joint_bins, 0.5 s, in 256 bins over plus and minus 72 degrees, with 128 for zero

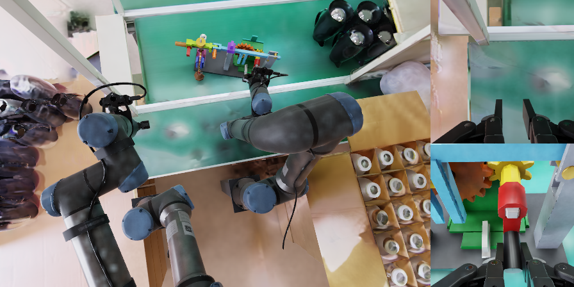R joints -82 -118 -137 33 70 16, 581 -378 71, 74 -24 -63, -30 -95 0, 19. L joints -72 -57 -127 -72 86 16, 350 184 260, 26 0 -97, 0 -100 0, 23. Camera 140 -14 994, 13 -11 -99, -18 -98 8

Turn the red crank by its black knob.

128 128 128 128 128 128 117 128 128 128 128 128 128 66
